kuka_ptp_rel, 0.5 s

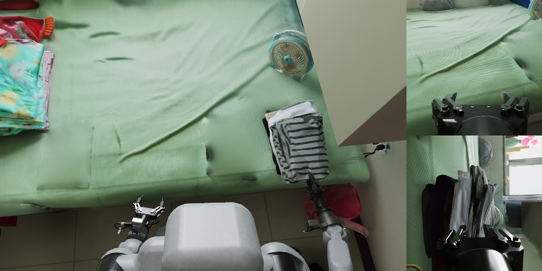R joints -91 46 30 65 -55 23 41, 387 -505 132, 97 16 -18, 18 0 98, 31. L joints 112 -71 -26 -123 -12 15 -4, 300 204 150, 80 -14 -58, -17 -99 0, 88. Camera 24 -25 1504, 38 0 -92, -3 -100 -1

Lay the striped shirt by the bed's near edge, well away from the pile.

R: PTP_REL {A1 -7.48, A2 -3.53, A3 5.66, A4 9.63, A5 5.46, A6 -1.57, A7 -5.23}
R: GRIP(0.0)
